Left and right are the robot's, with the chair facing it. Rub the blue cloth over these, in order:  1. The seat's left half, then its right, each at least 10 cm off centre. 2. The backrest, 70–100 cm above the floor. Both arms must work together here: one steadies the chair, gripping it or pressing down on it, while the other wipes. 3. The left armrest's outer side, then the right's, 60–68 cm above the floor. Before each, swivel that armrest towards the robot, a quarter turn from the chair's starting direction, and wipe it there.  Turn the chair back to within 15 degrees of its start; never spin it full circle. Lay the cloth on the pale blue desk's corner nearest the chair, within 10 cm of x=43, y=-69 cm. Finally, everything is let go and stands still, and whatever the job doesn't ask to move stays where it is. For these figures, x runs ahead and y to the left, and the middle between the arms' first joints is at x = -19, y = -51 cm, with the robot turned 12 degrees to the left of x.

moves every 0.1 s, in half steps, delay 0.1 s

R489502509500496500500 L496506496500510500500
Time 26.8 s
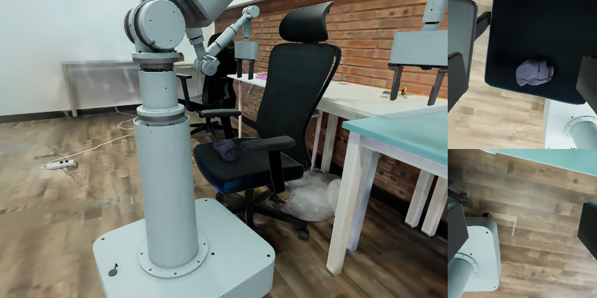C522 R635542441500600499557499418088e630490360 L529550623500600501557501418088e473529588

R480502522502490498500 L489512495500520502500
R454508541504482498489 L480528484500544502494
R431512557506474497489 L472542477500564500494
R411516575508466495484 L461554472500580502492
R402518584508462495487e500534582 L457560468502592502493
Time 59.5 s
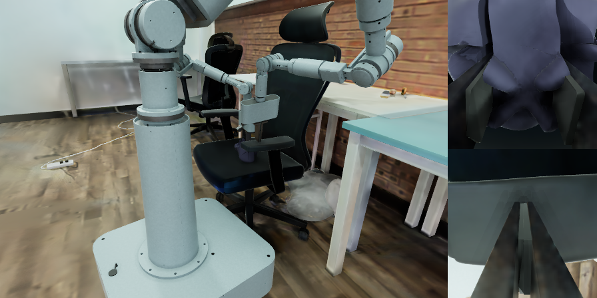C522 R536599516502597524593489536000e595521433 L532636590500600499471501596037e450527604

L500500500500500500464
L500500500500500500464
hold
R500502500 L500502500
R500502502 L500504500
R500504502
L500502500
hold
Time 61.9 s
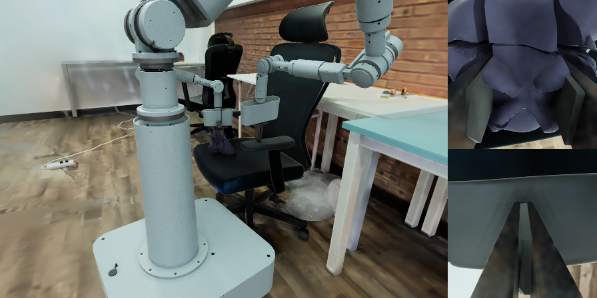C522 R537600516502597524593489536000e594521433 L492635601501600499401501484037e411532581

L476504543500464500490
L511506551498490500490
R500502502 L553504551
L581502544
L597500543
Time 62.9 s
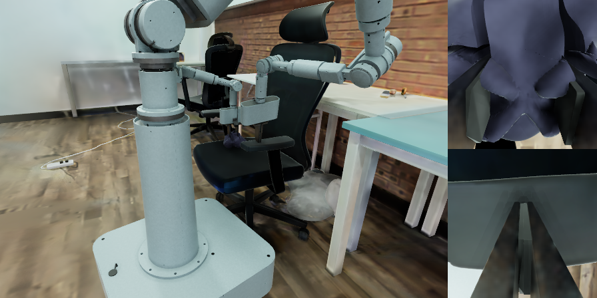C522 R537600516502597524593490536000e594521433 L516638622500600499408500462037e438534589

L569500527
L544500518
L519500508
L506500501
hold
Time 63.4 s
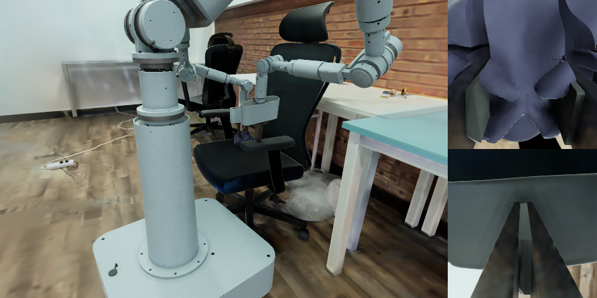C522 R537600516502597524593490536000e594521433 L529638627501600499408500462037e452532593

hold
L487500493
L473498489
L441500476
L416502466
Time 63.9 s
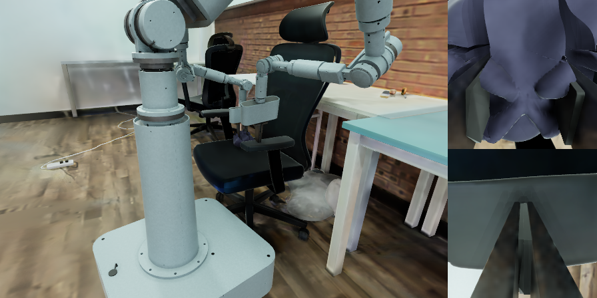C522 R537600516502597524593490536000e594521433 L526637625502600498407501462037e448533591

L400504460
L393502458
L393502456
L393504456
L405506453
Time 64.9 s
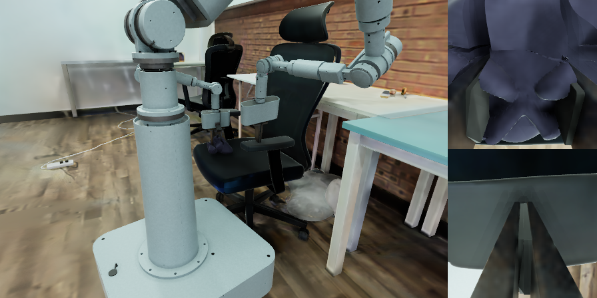C522 R537600516502597524593490536000e594521433 L491638598501600499408501462037e410534573

L542502395e526518455
L542500397e526518457
L542500399
L542500397
L542500395
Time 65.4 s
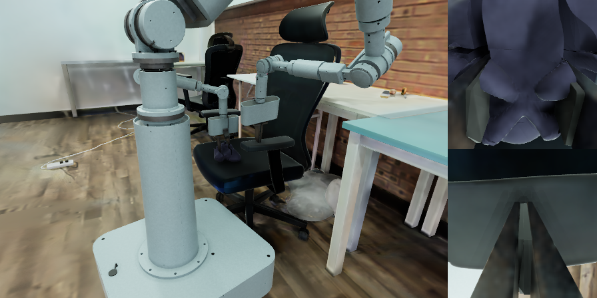C522 R537600516502597524593490536000e594521433 L502638572501600499408501462037e417539560

L542500397
L547498405
L550496411
L566498455e565510488
L582500494e582510514
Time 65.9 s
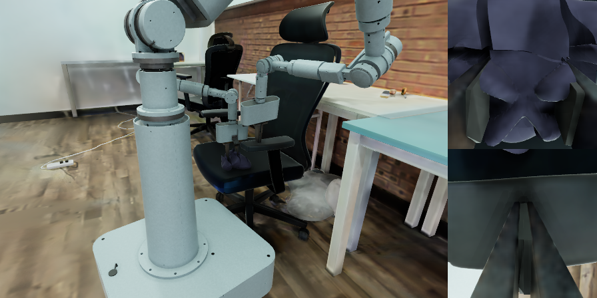C522 R537600516502597524593490536000e594521433 L513638548501600498407500462037e427542547

L597500529
L604500538
L607500544
L605500544
L601500542e605482546
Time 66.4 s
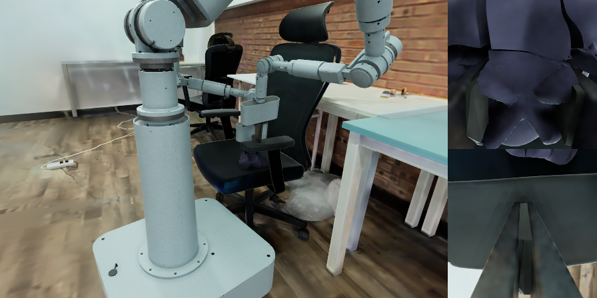C522 R537600516502597524593490536000e594521433 L537639555500600498407500462037e451543553

L598502541e603476550
L572500533
L548498519
L523500508
L506500503e511496511
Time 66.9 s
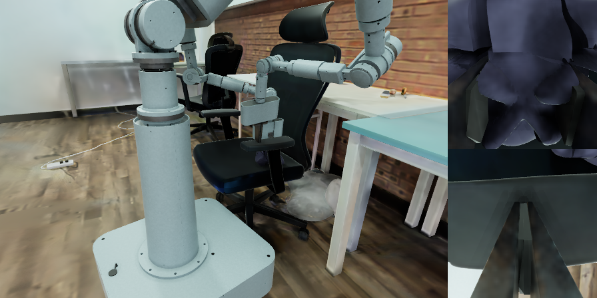C522 R537600516502597524593490536000e594521433 L556639562501600499407500462037e470539561

Le503498510
hold
hold
hold
L485500493
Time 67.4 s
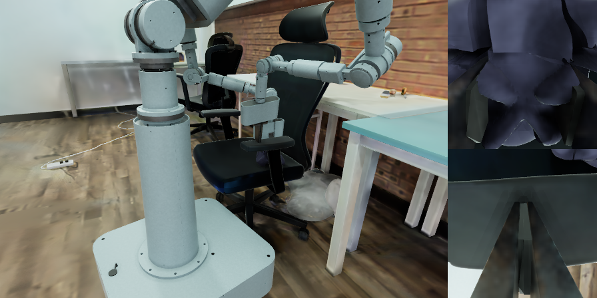C522 R537600516502597524593490536000e594521433 L556639561501600498407500462037e469539561

L473498489
L441498476
L416498466500500502490
L399502458e405516495
L397502456e399512496
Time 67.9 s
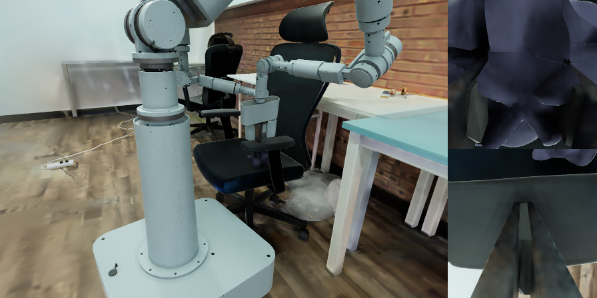C522 R537600516502597524593490536000e594521433 L544638557501600499408501462037e457542559

L393502458
L393504458
L414504464
L435504472
L471476495500498500490
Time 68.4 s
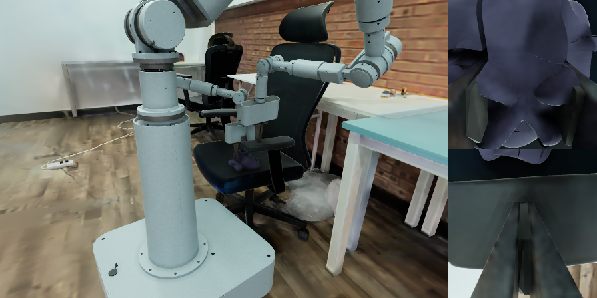C522 R537600516502597524593490536000e594521433 L520638548501600499408500462037e435543556

L495452513500496500490
L519426528500488498490
L526410538500480498490
L541394552502466496490
L554386561501456494490e542502500
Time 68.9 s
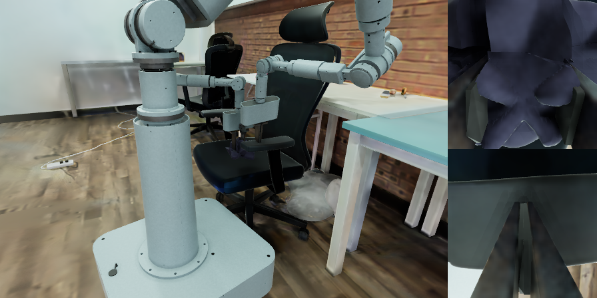C522 R537600516502597524593490536000e594521433 L519622553500600499413500451037e433543556

L560390560501452492490e554502499
L558396561501452492490
L562400554499450492490
L569402549499448490490
L581408542499444490490
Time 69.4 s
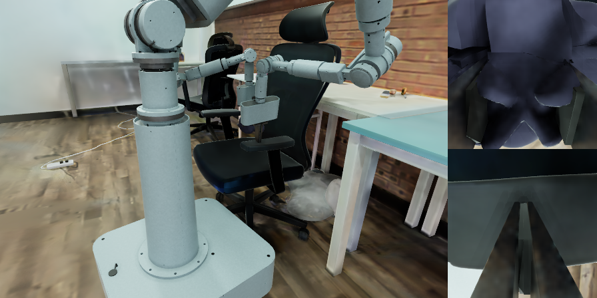C522 R537600516502597524593490536000e594521433 L534594568505600501443504418037e449543554

L588412538497438490490e602484500
L598414533497434488490e605476510
L602414534497432488490
L603422530495434488490
L603428530497438488490e598458521
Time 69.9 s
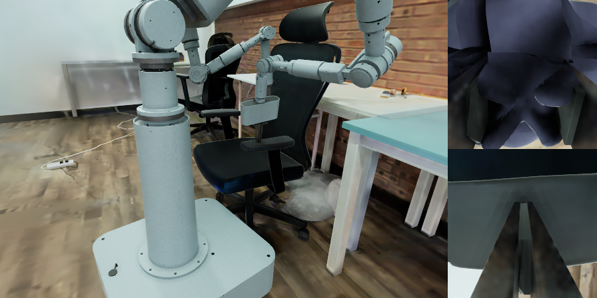C522 R537600516502597524593490536000e594521433 L557572578513599504502504400037e476537552

L597448527497454490490e575462545
L587466530499468494490
L573480525498480496490
L566488522498488496490e539470550
L546494518500494498490e520480562
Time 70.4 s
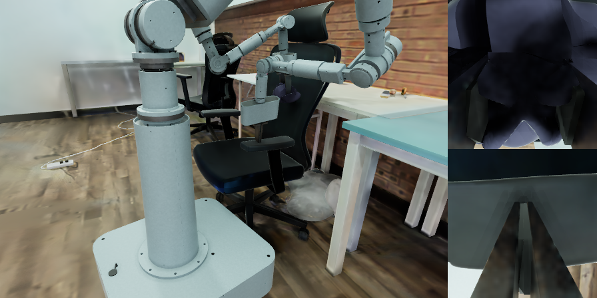C522 R537600516502597524593490536000e594521433 L580562584517598506536499407037e494528557

L526496518
L511498509
L504498502e501496514
L502500500e499498512
hold
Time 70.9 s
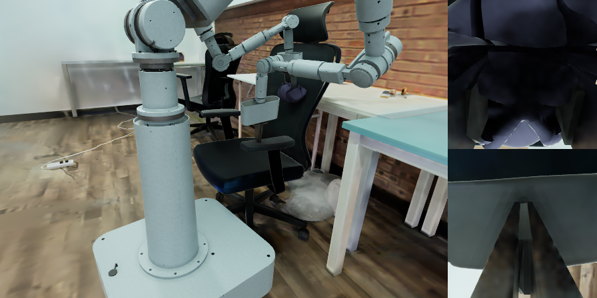C522 R537600516502597524593490536000e594521433 L585562586517598506538499407037e497525565

L495498513
L490498525
L482500542
L477500554e477500556
L466498584e469498575
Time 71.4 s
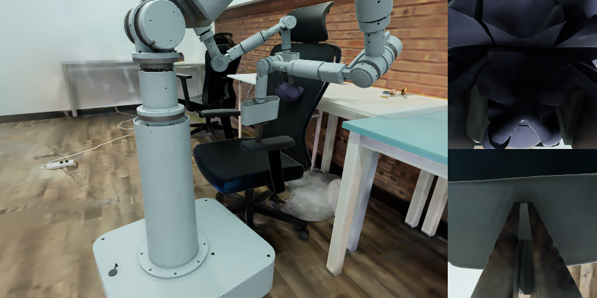C522 R537600516502597524593490536000e594521433 L582562592517598506537499407037e495525569

L455498613
L457498611
L461498596
L464498588
L466500586
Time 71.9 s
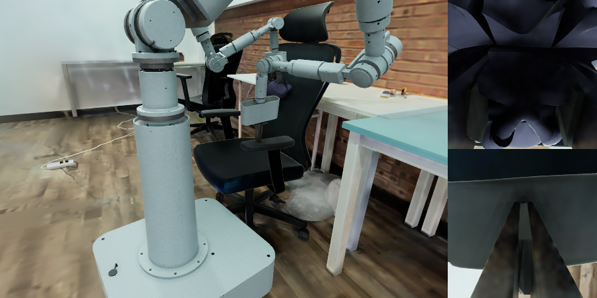C522 R537600516502597524593490536000e594521433 L572562617517598506537499407037e487524585

L476498563
L484498542
L492498521
L497500506
hold
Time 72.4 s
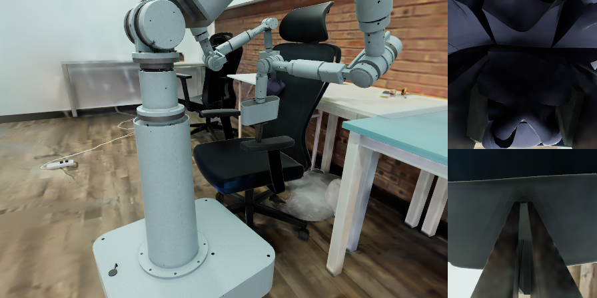C522 R537600516502597524593490536000e594521433 L568562628517598506537499407037e484523591

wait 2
L507500489
L512500479
L517500464
L523500448
L536500416
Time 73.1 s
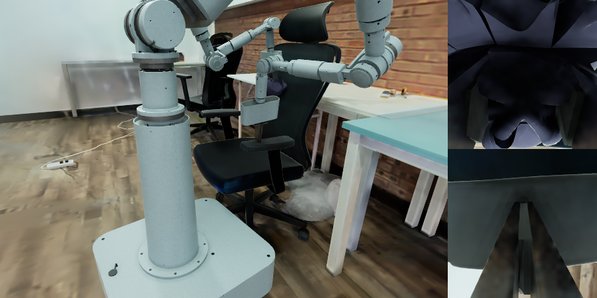C522 R537600516502597524593490536000e594521433 L570561625517598508538501408037e486523589

L546500391
L544500391
L537500402
L533500410
L534500414
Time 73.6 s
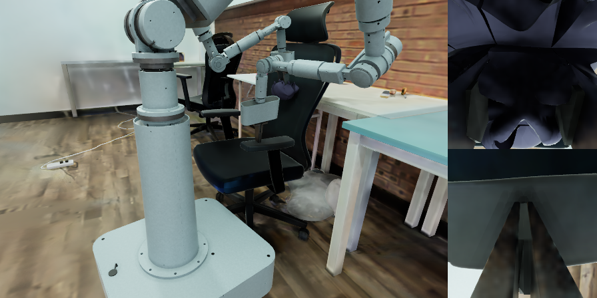C522 R537600516502597524593490536000e594521433 L580561599517598507538500408037e493524577

L526500439
L516500460e508496499
L506500481e501498510
hold
hold
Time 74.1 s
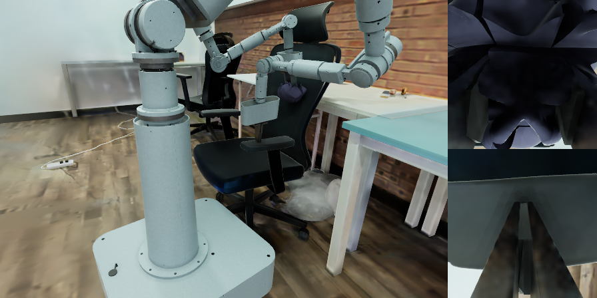C522 R537600516502597524593490536000e594521433 L585561587517598506537499407037e496524572

hold
hold
L497502512498500500490
L494502523
L486500542
L481500554
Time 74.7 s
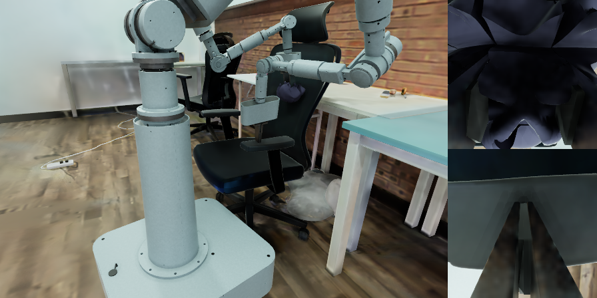C522 R537600516502597524593490536000e594521433 L584562590517598505537499407037e494524574

L468502584
L458500607
L456500607
L461500596
L464500588
